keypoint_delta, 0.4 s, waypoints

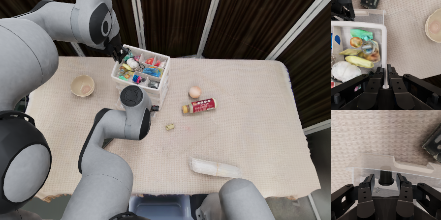R -90 802 318, 3 97 25, -99 0 11, 40. L -197 619 473, 0 100 -1, -95 1 31, 5. Camera 842, 0 93 37, 100 -1 0

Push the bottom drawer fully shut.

R499448494499501500499501500 L499509498505500498496500502
